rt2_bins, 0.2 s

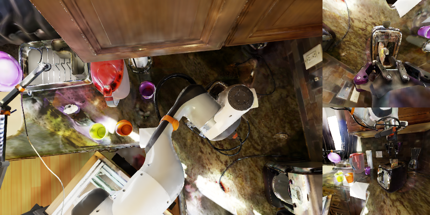R 603 -46 262, 16 1 -99, -8 100 -1, 49. Camera 306 18 1211, 14 12 -98, 64 -77 0

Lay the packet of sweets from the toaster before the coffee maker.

0 130 128 127 128 128 128 111
